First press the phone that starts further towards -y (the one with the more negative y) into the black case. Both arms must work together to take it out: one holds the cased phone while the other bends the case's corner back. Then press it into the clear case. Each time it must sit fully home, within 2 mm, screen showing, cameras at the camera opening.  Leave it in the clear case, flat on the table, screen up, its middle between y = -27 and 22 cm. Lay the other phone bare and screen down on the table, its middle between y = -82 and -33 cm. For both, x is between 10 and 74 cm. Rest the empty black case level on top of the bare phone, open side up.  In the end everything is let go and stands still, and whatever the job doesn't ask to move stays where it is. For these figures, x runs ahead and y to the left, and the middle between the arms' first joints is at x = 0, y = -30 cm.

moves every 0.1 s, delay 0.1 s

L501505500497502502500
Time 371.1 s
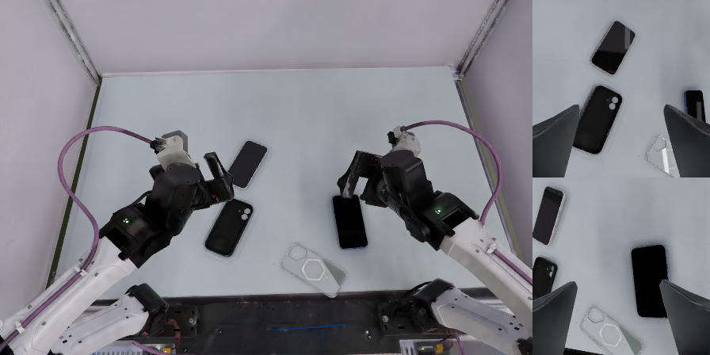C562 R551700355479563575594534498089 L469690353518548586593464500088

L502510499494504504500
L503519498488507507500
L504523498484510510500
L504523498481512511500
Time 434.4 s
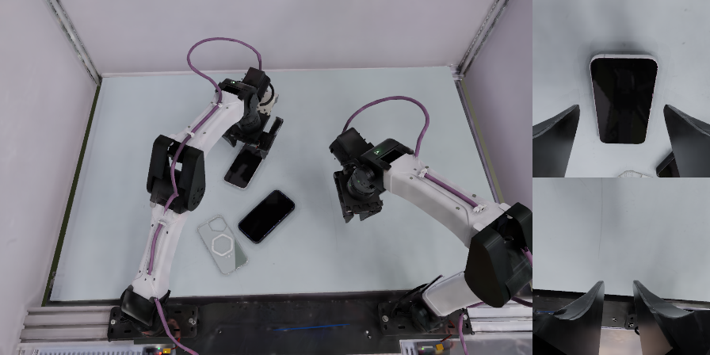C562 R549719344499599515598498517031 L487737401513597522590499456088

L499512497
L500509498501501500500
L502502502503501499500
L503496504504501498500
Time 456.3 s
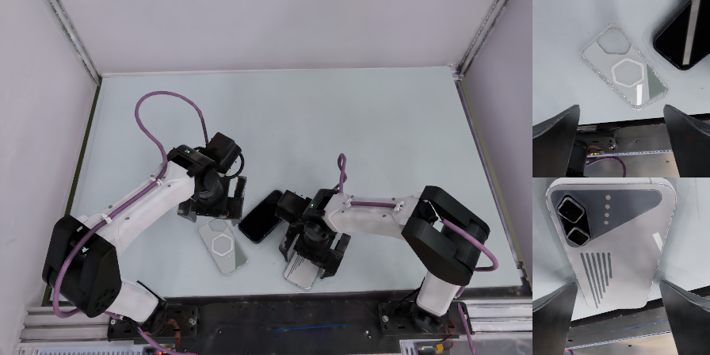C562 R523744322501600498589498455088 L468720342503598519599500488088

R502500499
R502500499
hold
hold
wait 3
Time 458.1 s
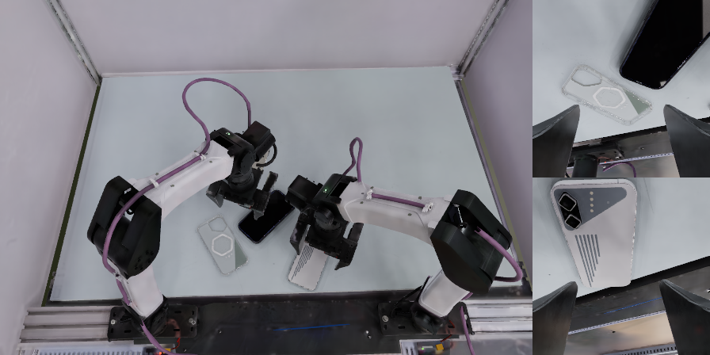C562 R531731325504600499593495463088 L484726351503599511592502461088

R526479524507480502500 L528506512494517503500
R530480525508479501500 L528508511494517503500
R533482523507477500500 L528508510493518504500
R529484521507479500500 L525506509494516504500
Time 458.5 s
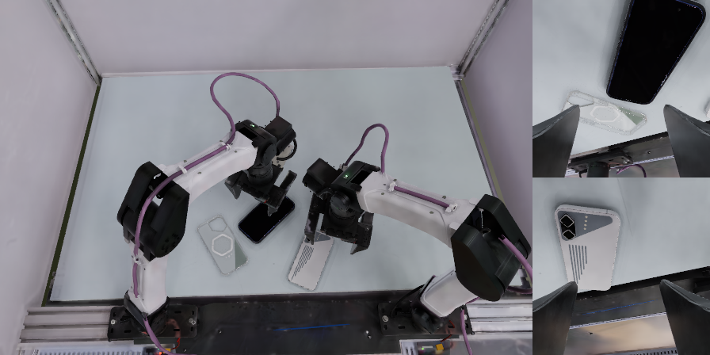C562 R538727331503600504597498477088 L492728356503600508586501449088

R532484522507479500500 L526511508493517504500
R530485520507478500500 L521513505493516505500
R530487520506479500500 L520512505493515505500
R521489515505484500500 L514509502494512504500
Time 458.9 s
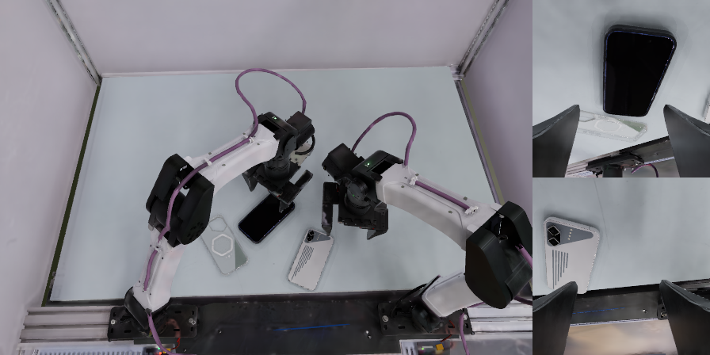C562 R549723337502600509600498494088 L502732362502600504576501435088

R517491513505485500500 L506509497495508503500
R514491512505487501500 L500508494496505503500
R514490513506488501500 L500508495497503502500
R512490513506490502500 L500510496497502502500
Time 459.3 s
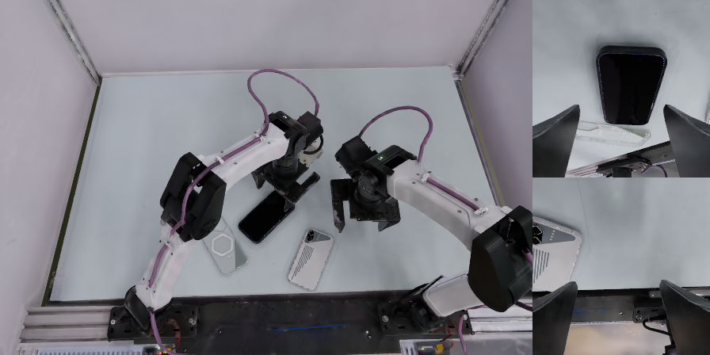C562 R554722339503599510600497505088 L503733362501600502572501431088

R509491511505490502500 L500512495496502502500
R508492511505492502500 L500514494496501503500
R507493511504492502500 L500515494496501503500
R506492511505493503500 L500516495497501502500
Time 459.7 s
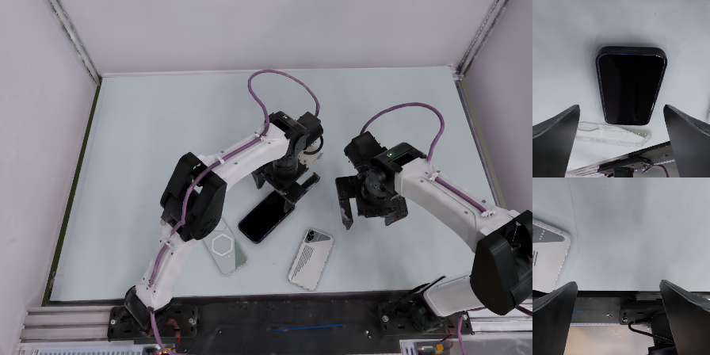C562 R557721341503599511599496512088 L503734362500600501572501430088

R505491511505493503500 L500515495497501502500
R502492510505495503500 L500513495497501502500
R499492508504496504500 L501509496497501502500
R497493508504497504500 L501509496497501502500
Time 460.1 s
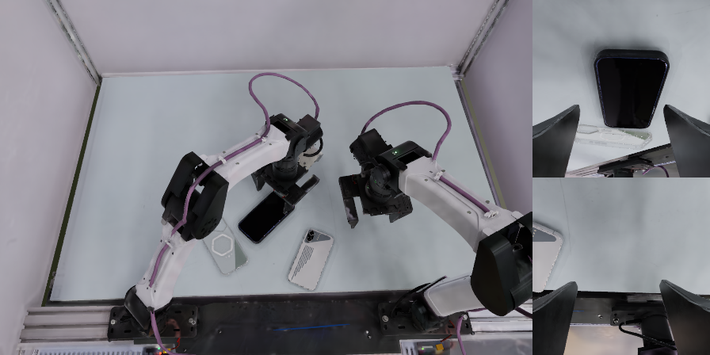C562 R559720342503599512599495515088 L503736362500600501572501430088

R497493508504498504500 L501509496497501502500
R496493507504498504500 L501508496498501501500
R496493507504498504500 L501506496
R496493507504499504500 L501502497
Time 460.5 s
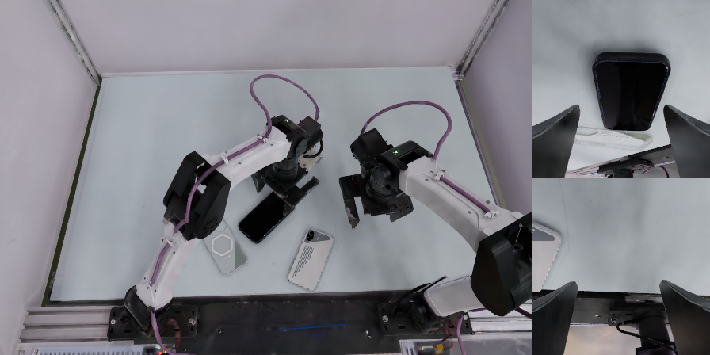C562 R560720342503599512599495517088 L503737361499600499571500430088

R495495507503499504500 L501501498
R495496506503499503500
R496498505502499502500
R497498504
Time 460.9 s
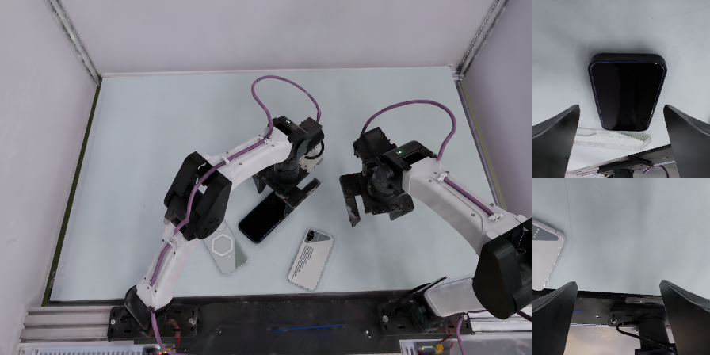C562 R559719343500599514598498517088 L504737361499600499571500430088

R498498503
R498498502
R499498502
R499498502
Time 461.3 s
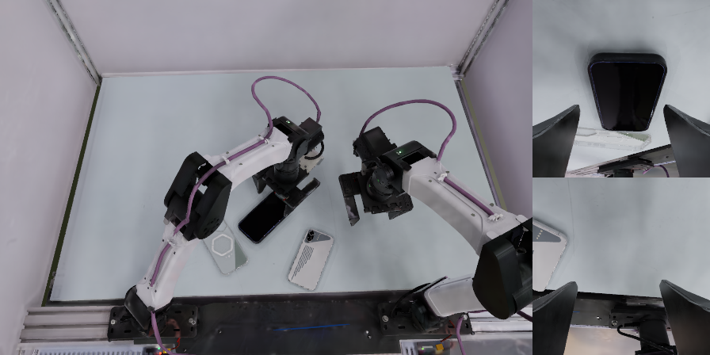C562 R559719343499599515598498518088 L503738361499600499571500430088

R499498501
hold
hold
hold
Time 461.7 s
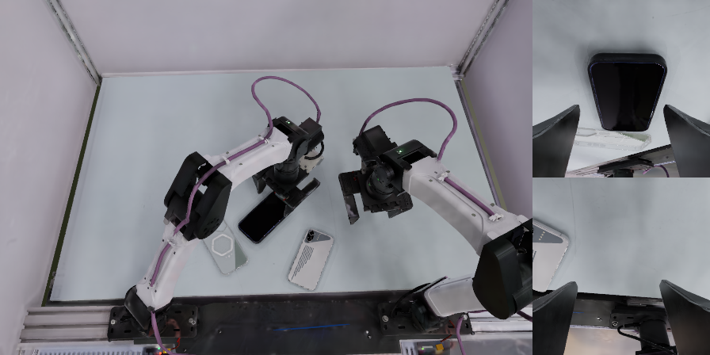C562 R559719344499599516598498518088 L503738361499600499571500430088

hold
L500506499
L500510498
L501512498
L502508499
L504507500
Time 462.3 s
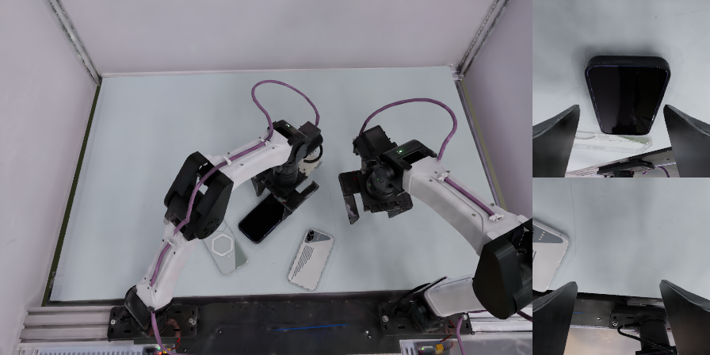C562 R559719344499599516598498518088 L503740360498600498571500429088

L503508500500500500500
L503509499
L503510499
L503509498
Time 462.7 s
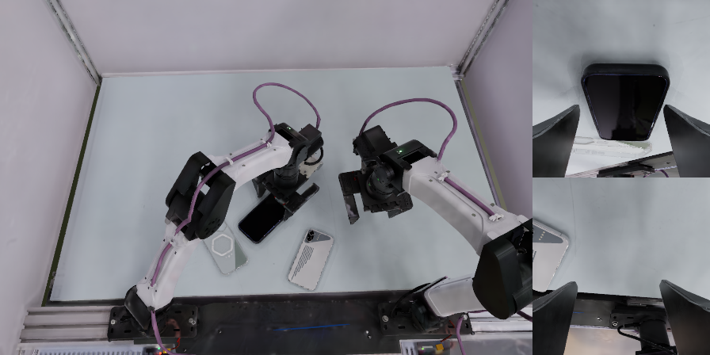C562 R559719344499599516598498518088 L503743360498600498571500429088

L502506499
L502503499
L502502500
hold
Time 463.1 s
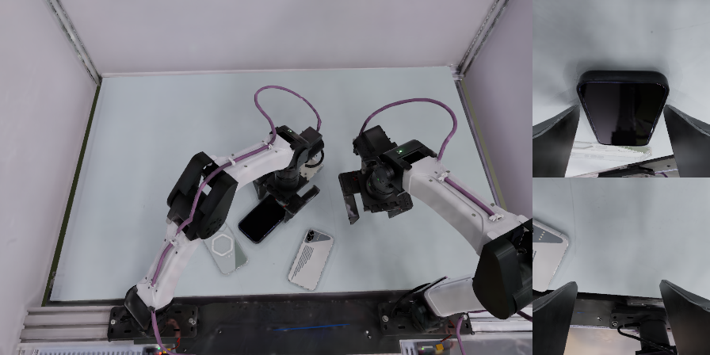C562 R559719344499599515598498518088 L504744360499600498570500429088

hold
hold
L500501499500499500471
L500501499500499500471
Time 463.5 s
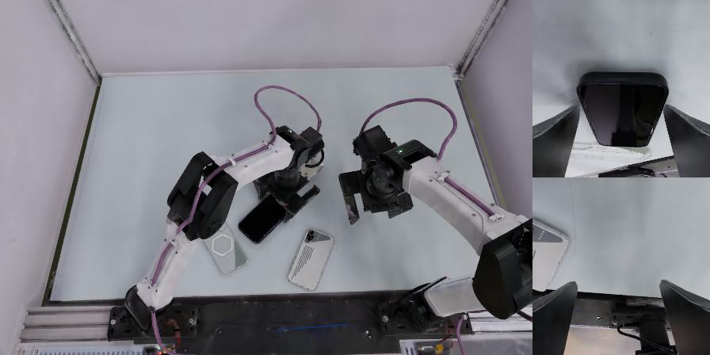C562 R559719344499599515598498518088 L504745360499600499570500429084

L500500500500499500478
L500500500500500500484
L500500500500500500484
L500500500500500500484
L499485500
L499470500500499500490
L500469500
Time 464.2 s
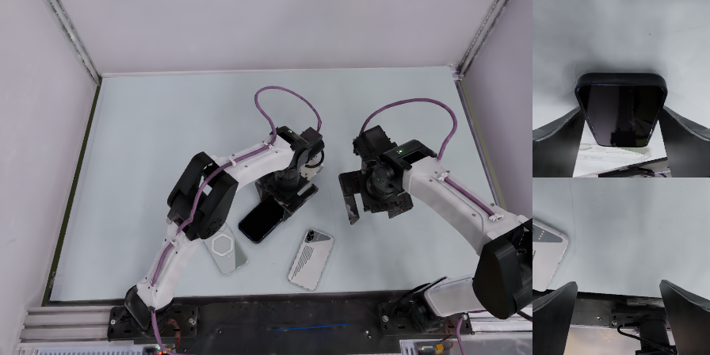C562 R559719344499599515598498518088 L504745359499600498570500429075

L499463502501491500490
L497462502501484500490
L493465502501477500490
L492468503501474500490
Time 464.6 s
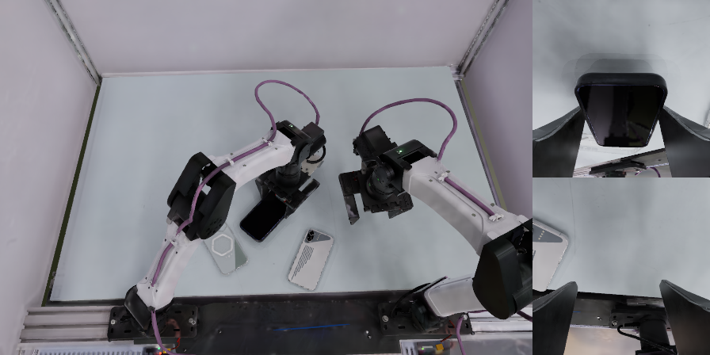C562 R559719344499599515598498518088 L505740359498600498576500434075

L490471504501472499490
L490471507502470499490
L490471508503470498490
L491471507504470498490
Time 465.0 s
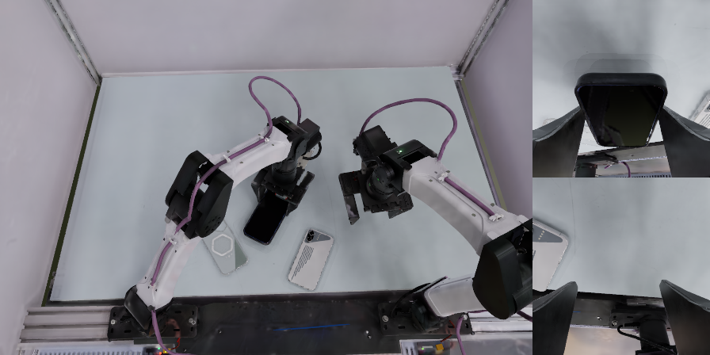C562 R559719344499599515598498518088 L503739359497600496589501455075

L491471506504470498490
L491471505504470498490
L490473505504470498490
L490474505503470498490
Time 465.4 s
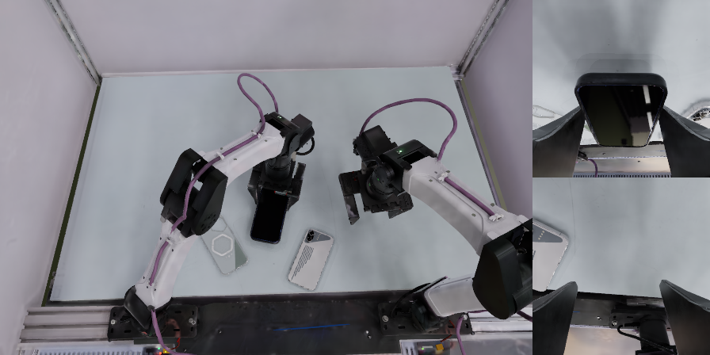C562 R559719344499599515598498518088 L502737360497600496599502484075

L490475506503470498490
L492475507504470498490
L491475507504469498490
L492475507505469498490
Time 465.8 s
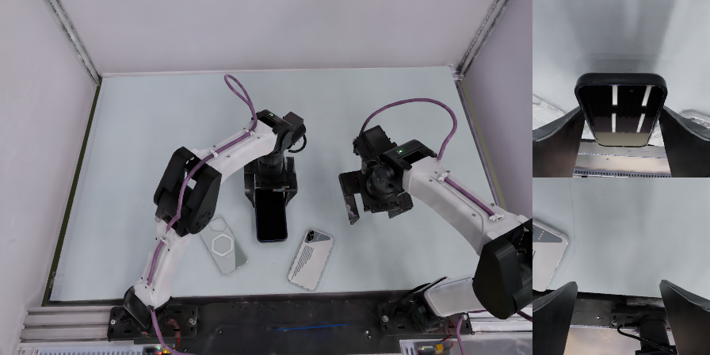C562 R559719344499599515598498518088 L500737360496600495600504508075

L492475508505470498490
L492475508505470497490
L494476508505478497490
L495476507505485497490
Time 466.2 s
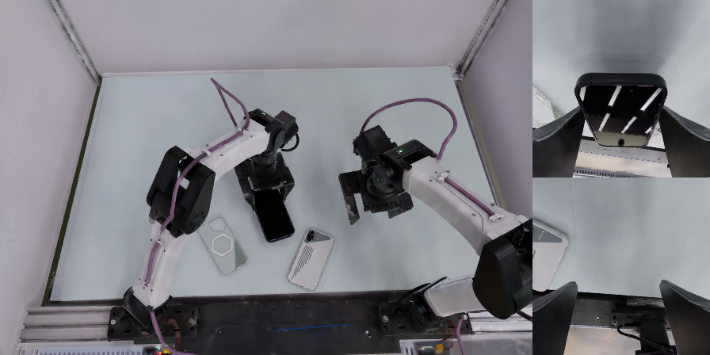C562 R559719344499599515598498518088 L498737360496600494594505534075

L497477507505492497490
L498478506504496497490
L497478505504497497490
L497478505504498497490
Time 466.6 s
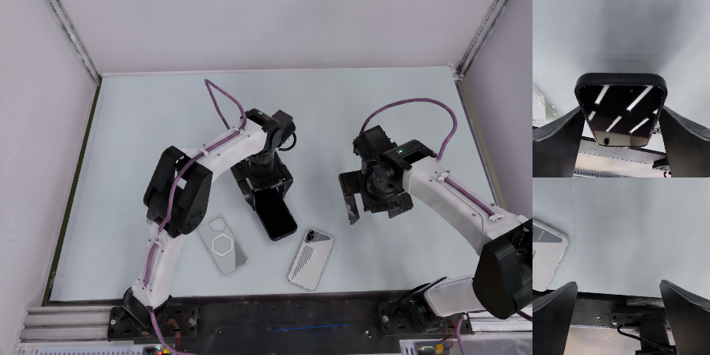C562 R559719344499599515598498518088 L498736360497600495591505542075

L497479505504499498490
L497484503503499499490
R491500499503499500500 L497492501
R482499498506497499500
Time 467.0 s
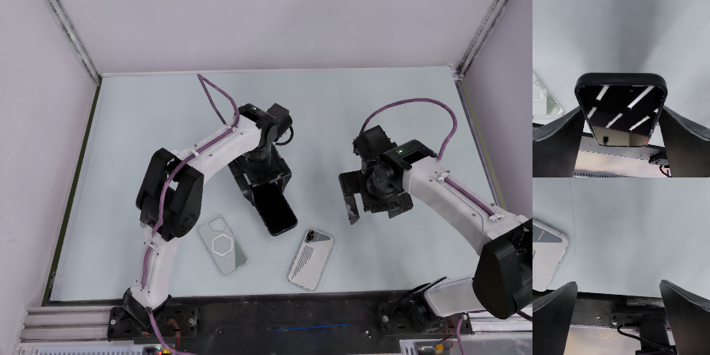C562 R559719344499599515598498517088 L498731362500600499590501544075

R468497497511494499500
R459495497516493499500 L500502502
R464495500516495499500 L501502503
R464494501518496500500 L501502502
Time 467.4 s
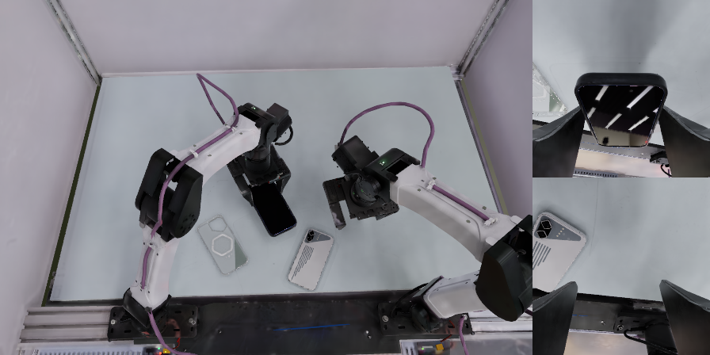C562 R549718341500597523596494526088 L497730361499600498590502544075

R464494502519496500500 L501502502
R467494503517497500500 L501503501
R462494502518496500500 L501503500
R461494504519496499500 L500503500
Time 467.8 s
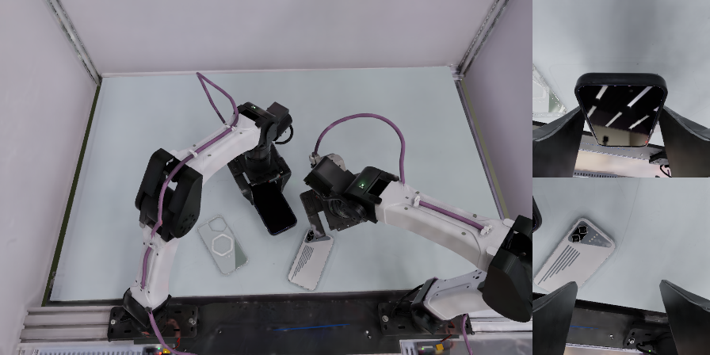C562 R536716338497592538593488534088 L498730362499600499590501544075

R464494506518497499500 L500504500
R459492506519496500500 L500504500
R458490507520496501500 L500503499
R462490508518497501500 L500503499
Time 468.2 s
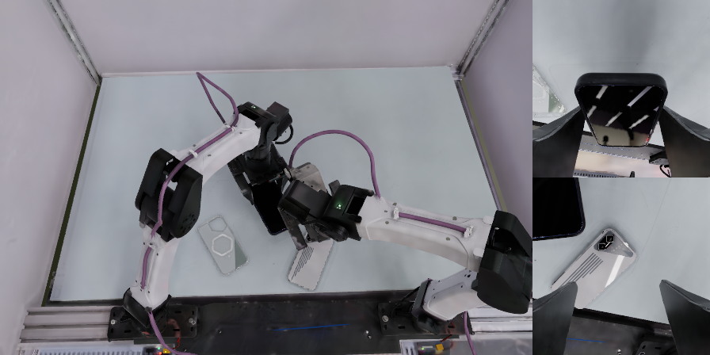C562 R525716337497586551590480539088 L498730362499600499590501544075

R458489505519495501500 L500503500
R458489506520495501500 L500503500
R461489506519496501500 L500502500
R464494508517496502485
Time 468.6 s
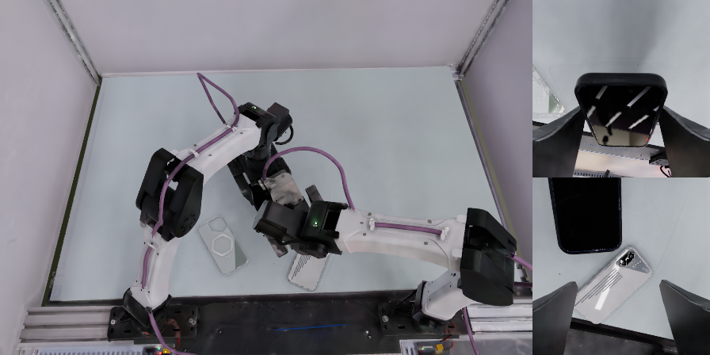C562 R515715335494579561586474543088 L497730362499600499590502544075

R471498513515498502485
R475500515513498502488
R478500514512498501500
R482500513509498501500
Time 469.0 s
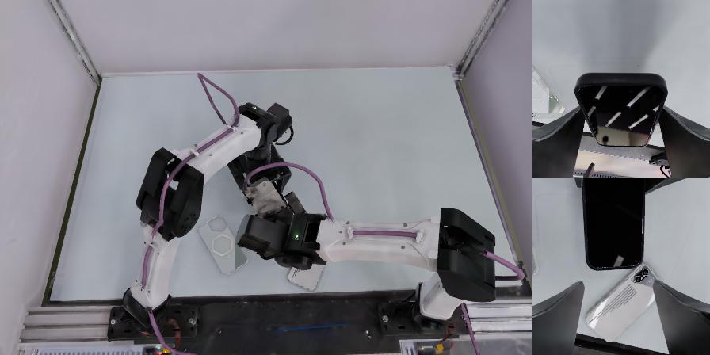C562 R506718337491572569585469543073 L497731362498600498590502544075

R487500512507498502500
R491500512506499502500
R493501512505499502500
R496504511504499500500
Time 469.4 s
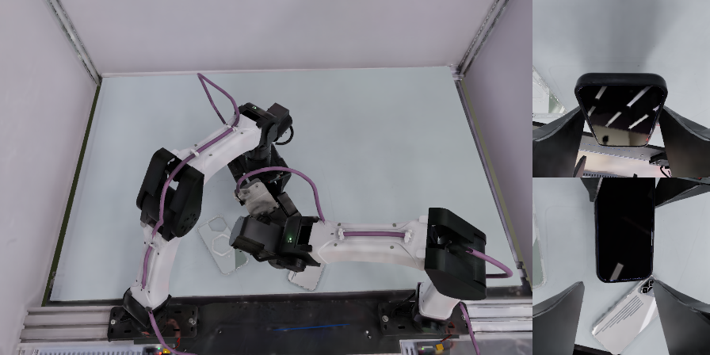C562 R502718338488569571585470544073 L497731362498600498590502544075

R498508512504500499500
R501509511503500499500
R502507509503501499500
R504505508503500499500
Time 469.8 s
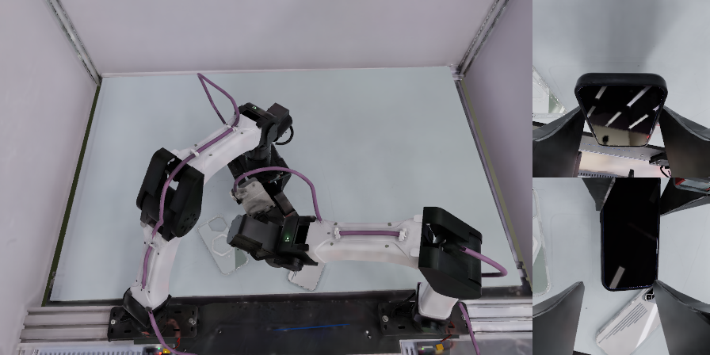C562 R501719340487568572585470544073 L497731362498600498590502544075

R505505506503500498500
R506506505502500497500
R507507505502501497500
R507507505502501497500
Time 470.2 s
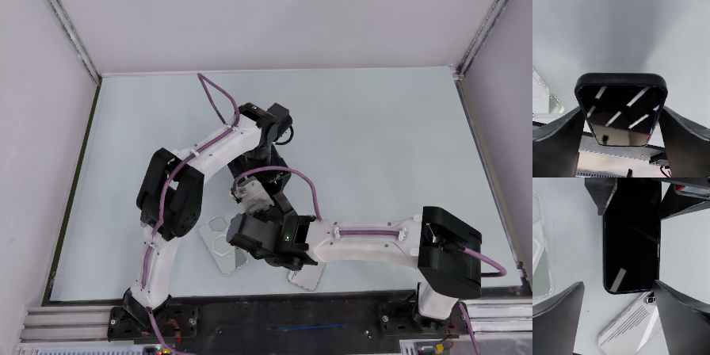C562 R500719340486568572585470544073 L497731362498600498590502544075

R507506505502501497500
R505504503
R502501502
hold
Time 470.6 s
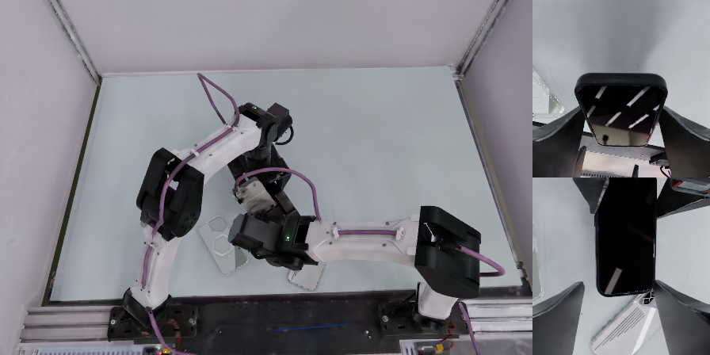C562 R502720341489567573584467543073 L497731362498600498590502544075

hold
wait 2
R501505500
R503509500500499501500
R504513501
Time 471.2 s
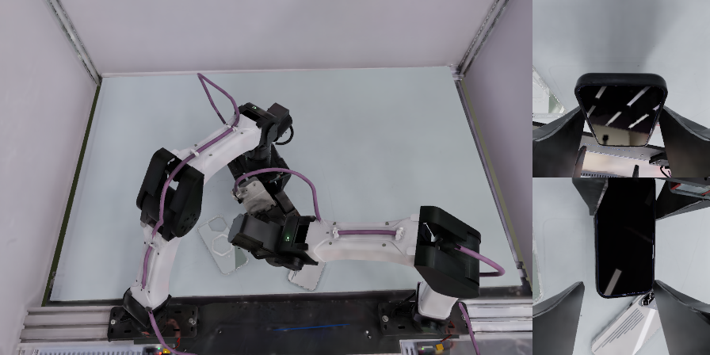C562 R502721341489567574584467543073 L497731362498600499590502544075

R503514502501499502500
R500510503501499504500
R498509503502499505500
R497504502501499504500
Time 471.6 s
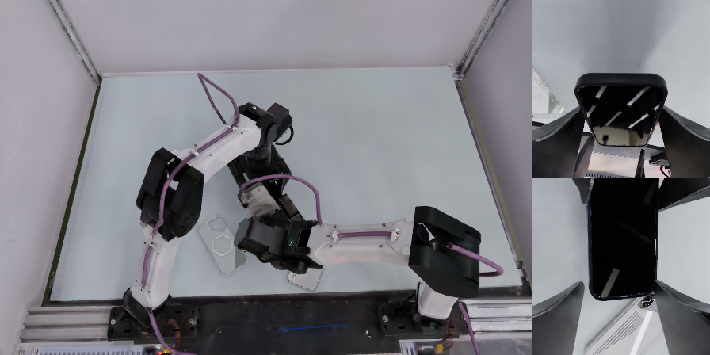C562 R505727341489566574584466543073 L497731362498600499590502544075

R495499502501499504500
R494495502501499504500
R495496501500499503500
R501496503
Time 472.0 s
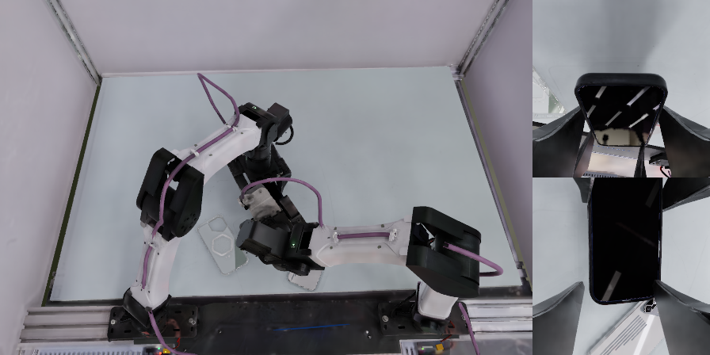C562 R504728342487565575584467543073 L497731362498600499590502544075

R506495504
R510494505
R511491504
R508491502 L499500497
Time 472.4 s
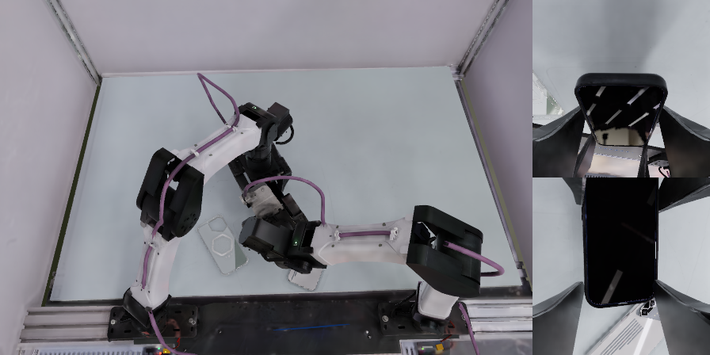C562 R507728344488565575584467542073 L498730363500600500590500545075

R504492500 L497501496
R502493500 L496501496
R502493499 L495502496
R502493499 L495502496
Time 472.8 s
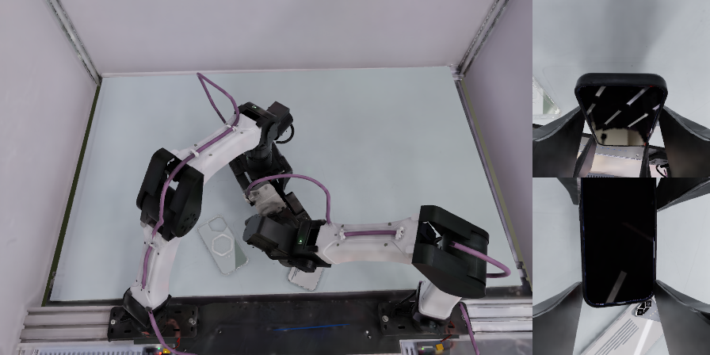C562 R507728344487565575584467543073 L499730363500600500589500545075

R502496500496499509500 L496502496
R503499500493499515500 L496502496
R503500501493500514500 L496502497
R501499501495500509500 L495502497
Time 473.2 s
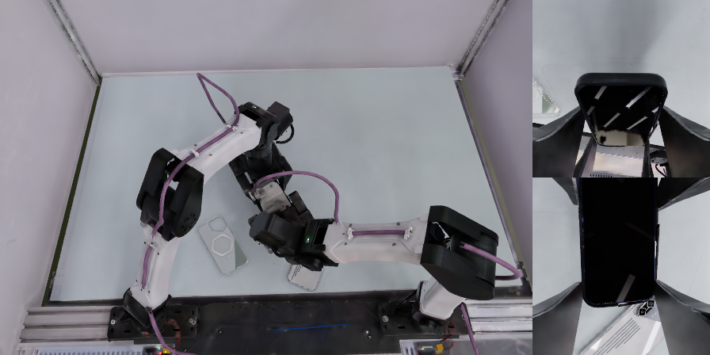C562 R508728344480567571586478545074 L499730362501600499589499546075

R500499501498501504500 L494502498499502502490
R499502501496501510500 L494502498499502502490
R499505501493501517500 L495501498499502502490
R500507501489501523500 L496501498
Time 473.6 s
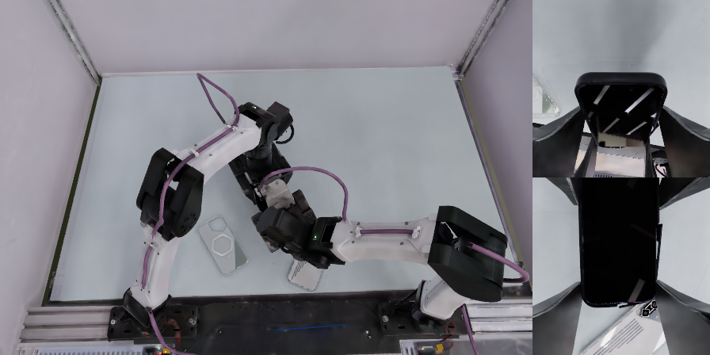C562 R508728344474568568587486547074 L499730362501600499589500545075

R499508500488501524500 L496501498
R499505500491501517500 L496501498
R499503500494502510500 L496501498
R500502500497502505500 L496501497
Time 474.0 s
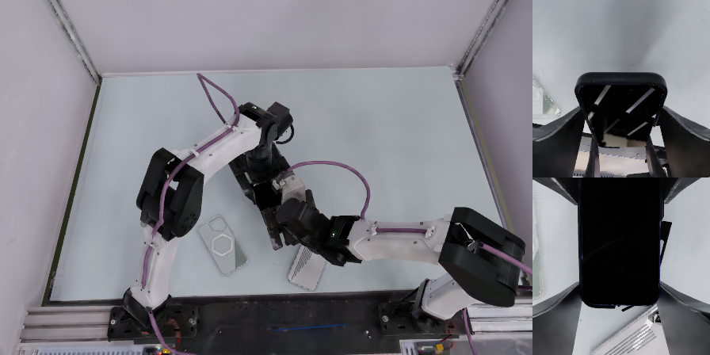C562 R508730344462568562588506548074 L499730363501600499589500545075

R501501501497502503500 L497500498
R502501501498503503484 L497500498
R502501501498503502484 L498500498
R503501501498503502485 L499499498
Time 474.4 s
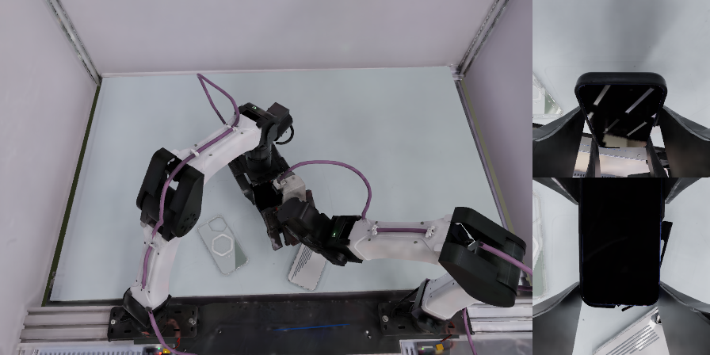C562 R507730344460568561587508548073 L498731362500600499589501545075

R503501502498503502490 L499499498
R503501502498503502490
R503501502498503501490
R503501502498503501490
R503501502499503501490
R503501502499503501490
R503501502498503501490
R503501502498503501490
R503501502499503501490
R503501502499503501490
R503500501500503498490
R503499501502503495490
R502497501505503489490
R501495501508504483490
R501493501510504478490
R502492503513504474490
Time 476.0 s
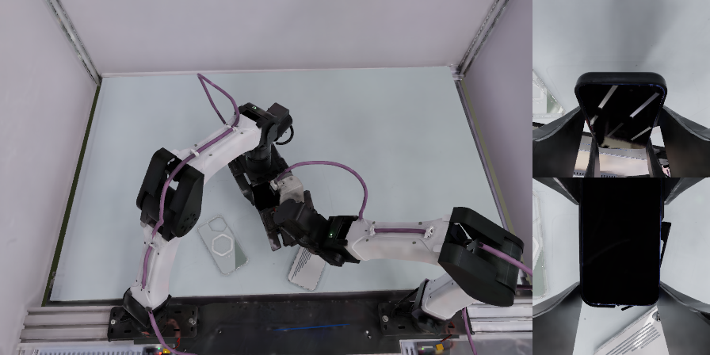C562 R507729343466569563588501547073 L498731362499600498590502543075

R503492503514502473490
R504492503514502471490 L503500501
R506493503512501477490 L504500501
R507495504509500482490 L504500500500497499490
